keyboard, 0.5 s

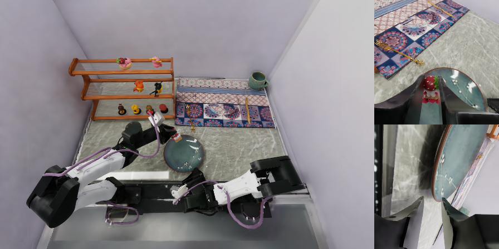R 55 817 218, -36 59 72, -26 -81 53, 29. L -52 673 378, 83 10 55, 56 -15 -82, 22. Camera 859, 2 86 52, 100 -2 0

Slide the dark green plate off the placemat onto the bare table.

R> d4 r5 s6 x1 L> d34 f35 s23 e1 j8 x22
